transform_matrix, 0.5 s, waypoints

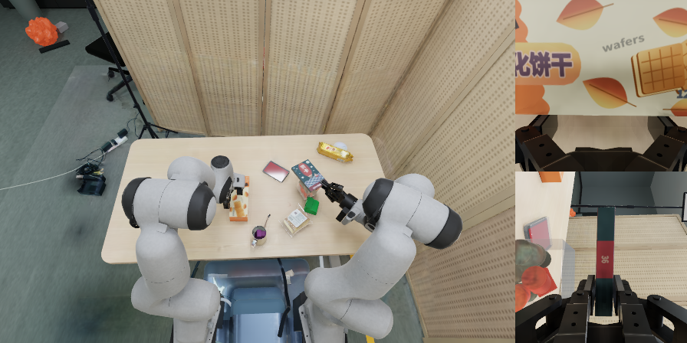R 494 -278 159, 66 75 1, -1 -1 100, 17. L 472 160 38, 2 -1 -100, -100 -1 -2, 85. Camera -91 18 1186, 53 0 -85, 2 -100 1
right matrix: -0.749 -0.006 0.663 0.494 0.663 -0.013 0.749 -0.278 0.004 1.000 0.013 0.159; gripper: 0.017
left matrix: 0.007 -1.000 0.019 0.472 -1.000 -0.008 -0.014 0.160 0.014 -0.019 -1.000 0.038; gripper: 0.085

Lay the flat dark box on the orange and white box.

right matrix: -0.867 0.005 0.498 0.484 0.498 0.005 0.867 -0.188 0.002 1.000 -0.006 0.167; gripper: 0.000
left matrix: 0.014 -1.000 0.000 0.484 -1.000 -0.014 -0.001 0.152 0.001 0.000 -1.000 0.054
